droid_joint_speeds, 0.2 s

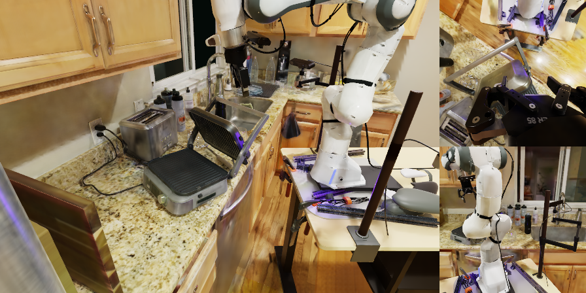R joints 3 -19 7 -119 -4 87 -3, 392 49 400, -21 -14 -97, -23 97 -9, 83. Camera 455 896 639, 2 -88 -48, -100 -2 0

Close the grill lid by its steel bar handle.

[-0.32, -0.28, -0.53, -0.32, 0.35, 0.11, 0.02, 0.14]
